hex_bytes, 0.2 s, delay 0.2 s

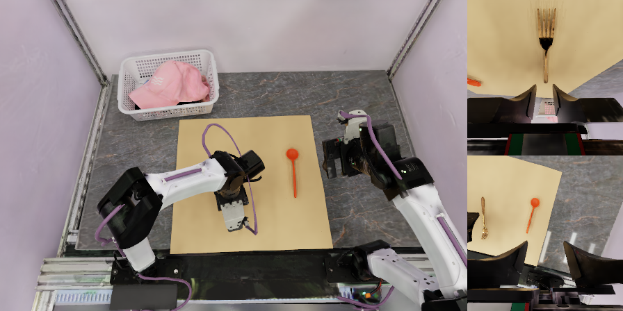R 269 753 392, -19 72 67, 96 -1 28, 81. L -39 897 382, -3 99 14, -97 1 -26, 36. Camera 963, -2 88 48, 100 2 0

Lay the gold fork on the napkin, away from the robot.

80080080080080080000180A7FD80E80080080095E
